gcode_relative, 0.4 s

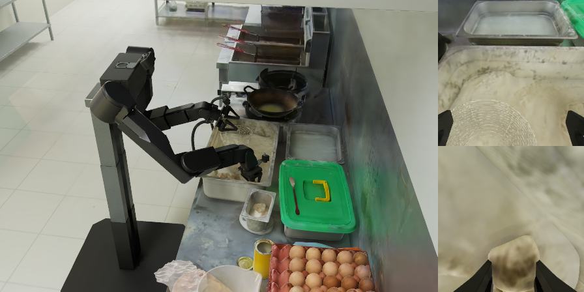R 547 -54 61, 31 -5 -95, 59 -77 23, 33. L 440 229 202, 93 -2 -37, -3 -100 -2, 99. Camera 549 -1548 1284, -9 82 -56, 99 11 0

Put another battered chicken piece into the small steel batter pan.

T1 G91 G1 X-1.2 Y0.4 Z-0.9 A0.1 B0.2 C0.4 S24.0
